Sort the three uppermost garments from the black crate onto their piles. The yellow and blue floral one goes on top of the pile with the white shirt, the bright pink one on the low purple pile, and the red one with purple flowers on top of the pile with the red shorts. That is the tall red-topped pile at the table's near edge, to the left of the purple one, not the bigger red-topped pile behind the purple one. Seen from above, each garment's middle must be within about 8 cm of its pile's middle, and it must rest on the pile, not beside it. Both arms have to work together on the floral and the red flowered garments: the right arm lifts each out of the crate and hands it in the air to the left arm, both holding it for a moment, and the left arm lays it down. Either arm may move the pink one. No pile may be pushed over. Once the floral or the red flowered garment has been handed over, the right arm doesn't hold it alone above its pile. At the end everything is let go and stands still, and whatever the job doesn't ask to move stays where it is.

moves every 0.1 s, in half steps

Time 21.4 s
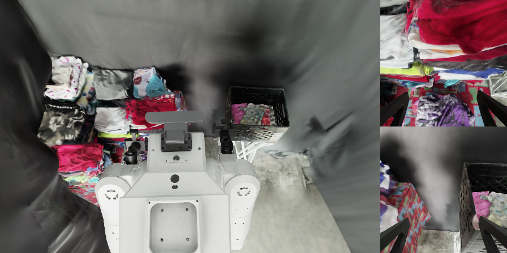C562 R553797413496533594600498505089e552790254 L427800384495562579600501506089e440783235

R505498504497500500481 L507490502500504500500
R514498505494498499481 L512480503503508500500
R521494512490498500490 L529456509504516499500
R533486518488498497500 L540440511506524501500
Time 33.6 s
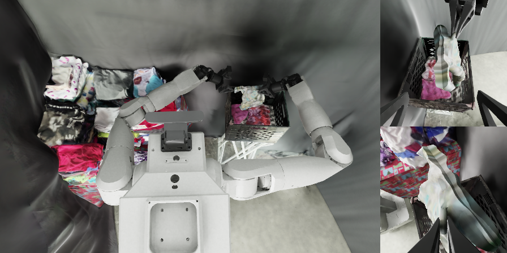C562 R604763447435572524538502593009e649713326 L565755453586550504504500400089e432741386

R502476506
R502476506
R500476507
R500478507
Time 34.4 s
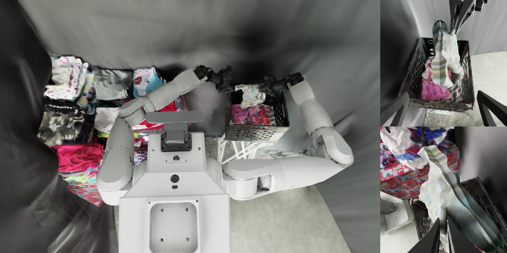C562 R605760448435571526538501592009e649713326 L565755453586550504504500400089e432741386

hold
hold
hold
hold
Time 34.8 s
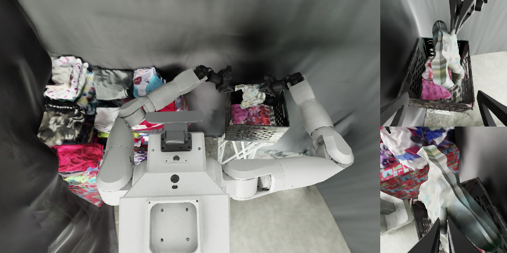C562 R605760448435571526538501593009e649713326 L565755453586550504504500400089e432741386

hold
hold
hold
hold
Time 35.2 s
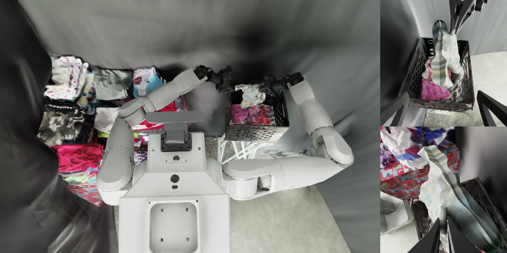C562 R605760448435571526538501593009e649713326 L565755453586550504504500400089e432741386

hold
hold
hold
hold
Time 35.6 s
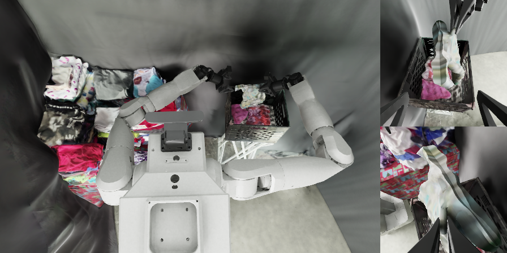C562 R605760448435571526538501593009e649713326 L565755453586550504504500400089e432741386

hold
hold
hold
hold
hold
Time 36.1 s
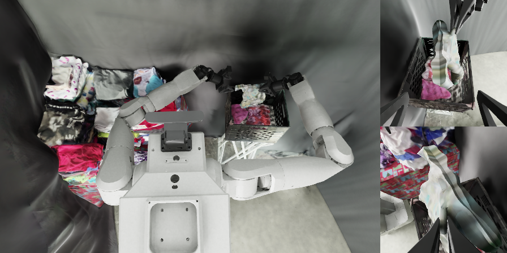C562 R605760448435571526538501593009e649713326 L565755453586550504504500400089e432741386

hold
hold
hold
hold
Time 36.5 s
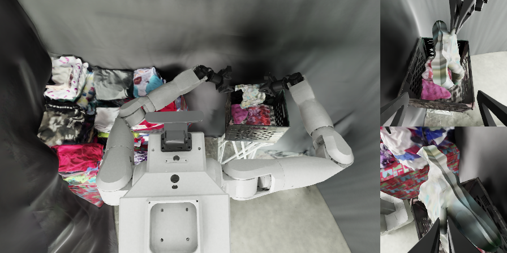C562 R605760448435571526538501593009e649713326 L565755453586550504504500400089e432741386

hold
hold
hold
hold
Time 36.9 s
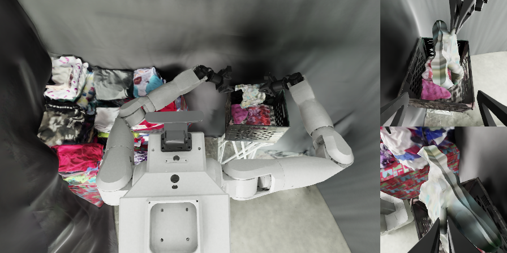C562 R605760448435571526538501593009e649713326 L565755453586550504504500400089e432741386

hold
hold
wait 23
L509506499
L517512500
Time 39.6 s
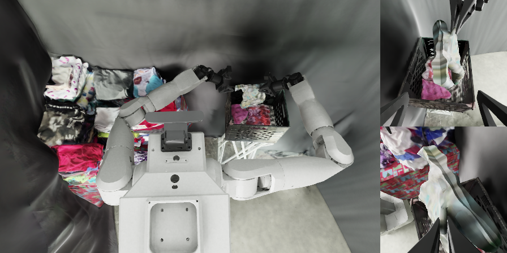C562 R605760448435571526538501593009e649713326 L566756453586550504505500400089e433741386

L536524501
L552532497
L562538494
L564538493
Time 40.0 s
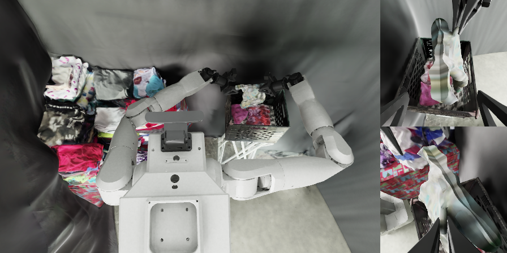C562 R605760448435571526538501593009e649713326 L574762453586550504504500400089e441742386

L558534498
L549530499
L539522499
L532518499
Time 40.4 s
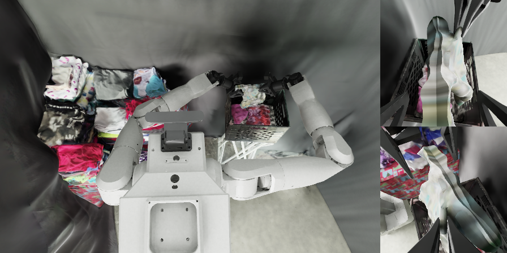C562 R605760448435571526538501593009e649713326 L583767453586550504504500400089e450743385

L523514498
L517512500
L509506499
L503504500
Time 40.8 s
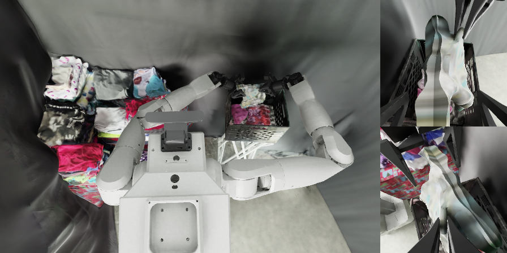C562 R605760448435571526538501593009e649713326 L586768453586550504504500400089e453743385

hold
hold
L500502500500498500460
L500502500500500500460
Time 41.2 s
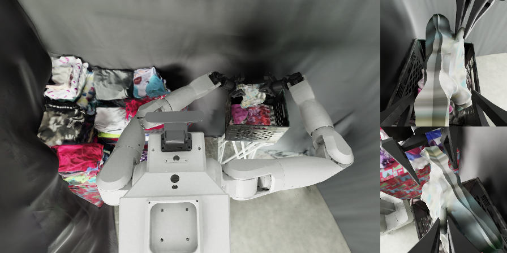C562 R605760448435571526538501593009e649713326 L586768454586550504505500400065e453743385

L500502500500500500460
L500500500500500500460
L500500497500500500460
R504500502 L500502497500500500468
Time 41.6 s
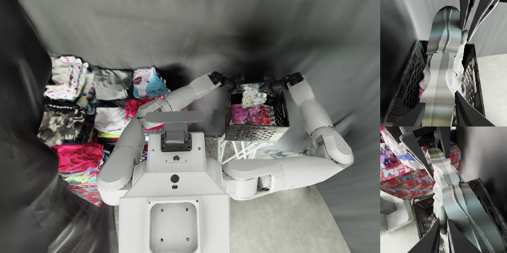C562 R604760447434571525537501593009e649713326 L586768454587549505505501400031e453743385

L500504497498500501469
L500504497498500501469
L499504498
hold
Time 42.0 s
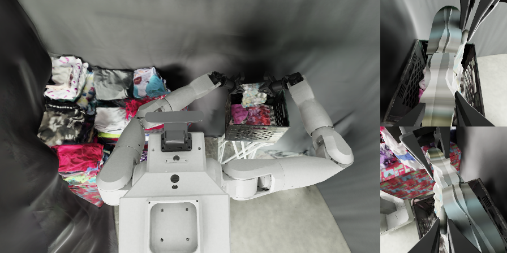C562 R604760447434571525537501593009e649713326 L586768454587550505505501400031e453743385

hold
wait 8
R501498502502500499540
R501500502502500499540
R499498498500498500540
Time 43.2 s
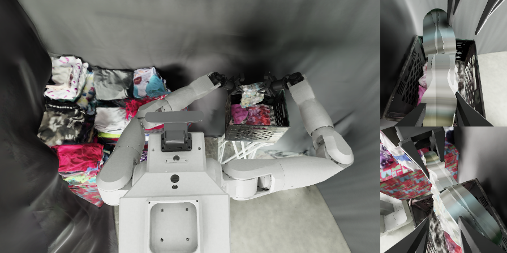C562 R605759448435571527538500593044e649712326 L585771454585552505506500400029e453743384

R498504494497498500532 L503490500
R498506497499498498519 L506486501
R498506497499498498508 L504488499
R498506497 L503490500
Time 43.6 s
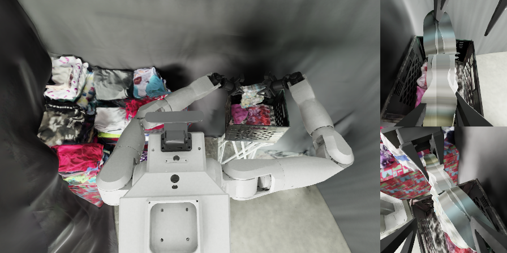C562 R605759448435571526537500593068e649712326 L585771453586551504505500400029e453744384

R498506497 L502492506
R498504497 L501494504
R508494494 L501496504
R516484491 L500496503
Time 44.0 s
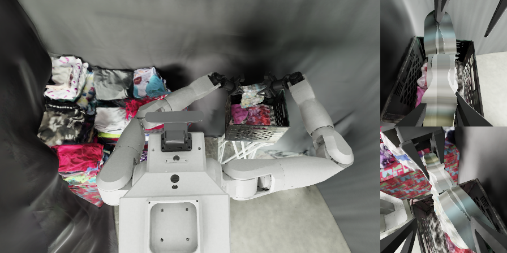C562 R605759448435571526537500593068e649712326 L585770453586551504505500400029e453744384

R529470486 L488488501
R543456484 L477482502502496499490
R542458487 L448466506500492500490
R536468491 L419458512498488501490
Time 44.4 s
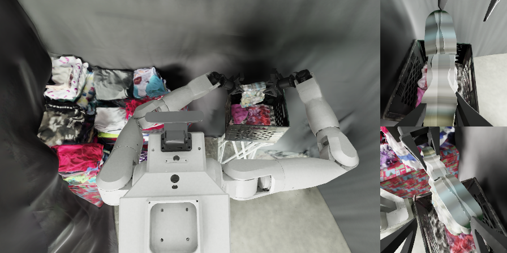C562 R610752446434571526537500593068e651709323 L584765451586550505506500400029e449744384

R518486494 L391446513501484502490
R506500498 L375440512501482502490
R499504498 L366448499500482503490
R496504498 L362458494498480504490
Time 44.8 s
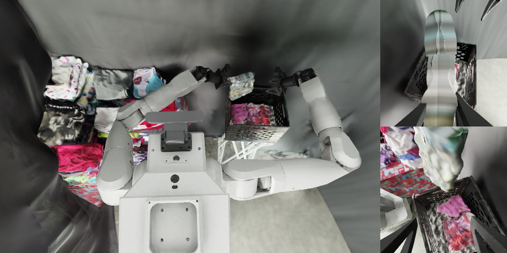C562 R614749446435571527538499593068e651707322 L560749453585550517519501402028e426745383

R499506498 L358476485498480504490
R502510499500496497500 L356490479498480504490
R507518502499492491500 L354498476498478504490
R509522506499492488500 L351498475496478505490
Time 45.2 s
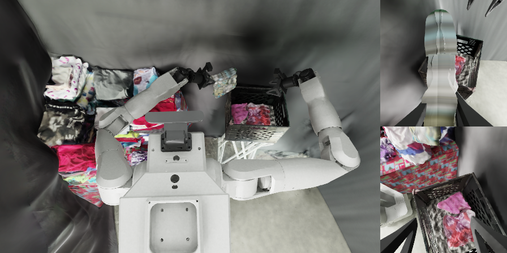C562 R616752445438574525535498594068e651708323 L533743449582550528532501405028e405749374

R511528509501488484500 L352498474496480505490
R515528511503486483500 L354500476498480504490
R518532514502484479500 L356498476498478504490e382482430
R522538514501482477500 L357502473496478505490e380468427
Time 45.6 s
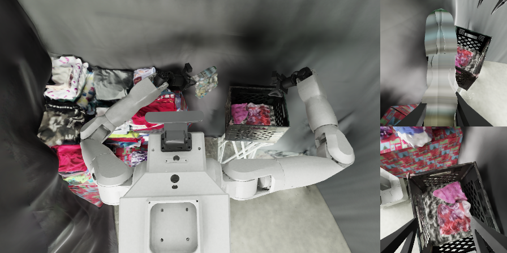C562 R620759447447583519524493597068e649711327 L507740445577551539545500411028e385749362

R521538515501482477500 L350498471498478507490e378462418
R519538516501482477500 L336494468499476506490e377460402
R521538515501482477500 L328498464499470506490e376458387
R519538516501480477500 L317504463498464507490e375450373
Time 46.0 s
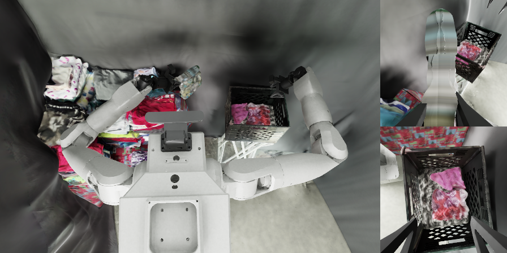C562 R625767449460591514510490599068e646715333 L485737441571552548556501417028e367743349

R521538515502480476500 L312510456496460505490e376440360
R521538515502482476500 L306514451496456505490e377424347
R522538514501482477500 L297516445495452506490e377406335
R523538515501482477500 L286518441495450506490e379380321
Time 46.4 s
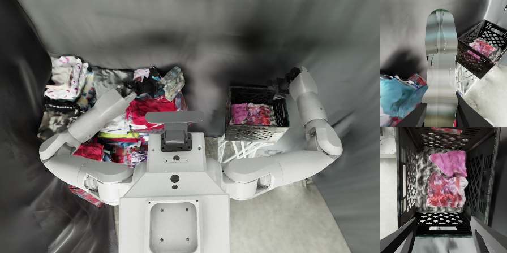C562 R631775451476596510495488599068e644717337 L463737436561553559569499428028e353736332

R522536516504482478500 L275522436495446506490e383354308
R521538515502482476500 L262524431496442508490e388320299
R523540515501482477500 L266530430494442509490e403308306
R511524512501490487500 L287532432494446509490e420312326
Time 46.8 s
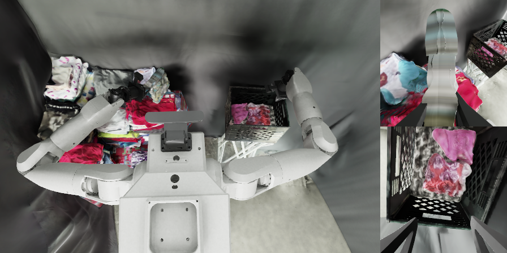C562 R637783454491599509481490598068e642719341 L444739431551553567580499440028e342724316

R508522511501490487500 L290538433494446509490e433302333
R506512508500492490500 L308538437494452509490e449310352
R511522509502488486500 L304550435493448508490e462306359
R508516507501492492500 L326544444495454506490e473330381
